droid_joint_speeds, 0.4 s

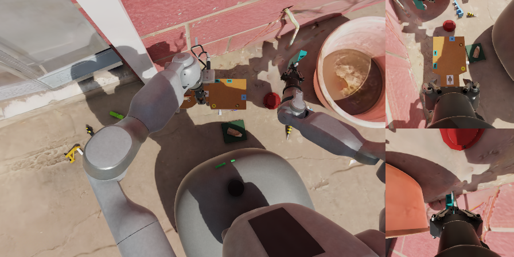R joints -49 49 -21 77 -113 -18 -55, 502 -435 114, 69 -50 -52, 58 81 -2, 4. L joints -15 -76 84 -59 -29 17 50, 497 -16 161, -8 -24 -97, -94 33 0, 86. Camera 312 99 1142, 5 -2 -100, -32 -95 0

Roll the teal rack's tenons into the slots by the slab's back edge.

[0.00, -0.01, 0.01, 0.00, 0.00, 0.01, 0.00, 1.00, 0.01, 0.00, -0.01, 0.00, 0.01, 0.00, 0.00, 0.11]
